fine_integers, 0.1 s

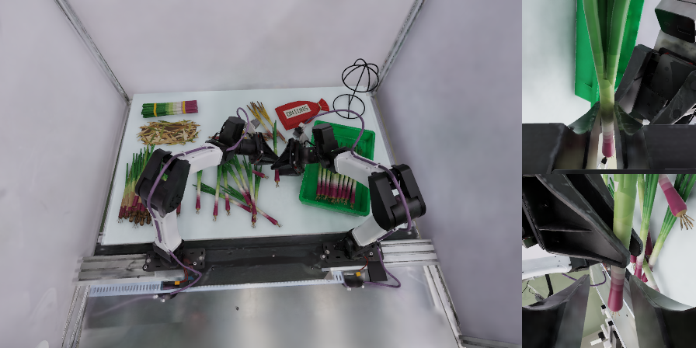R 270 -56 139, 15 90 -41, 0 -42 -91, 42. L 315 -55 129, 11 -89 -43, 1 -43 90, 13. Camera -169 13 963, 45 -1 -89, -5 -100 -1
26961,-5564,13891,-19990,966,-1521,4205,31487,-5486,12856,20173,854,1036,1287

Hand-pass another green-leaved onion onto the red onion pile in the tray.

27507,-5444,13090,-20084,1370,-1554,4202,31493,-5478,12837,20183,864,1037,1132
